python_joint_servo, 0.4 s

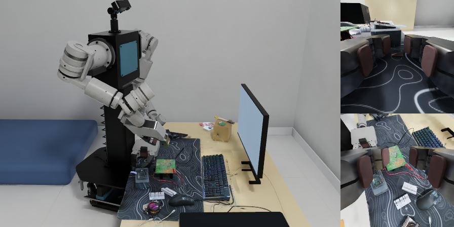R joints 152 -101 -26 -90 154 -149 49, 386 -291 259, 2 74 -67, 100 -6 -3, 50. L joints -67 -95 124 -75 -97 42 129, 208 -186 21, 21 -97 -13, -98 -21 -3, 39. Camera 940 -1678 962, -32 88 -34, 94 34 0
right.servo_j([2.659, -1.766, -0.462, -1.576, 2.693, -2.604, 0.847])
right.gripper.move(0.050)
left.servo_j([-1.162, -1.652, 2.171, -1.310, -1.685, 0.727, 2.245])
left.gripper.move(0.039)

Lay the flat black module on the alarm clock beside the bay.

left.servo_j([-1.151, -1.612, 2.237, -1.386, -1.625, 0.651, 2.152])
left.gripper.move(0.042)
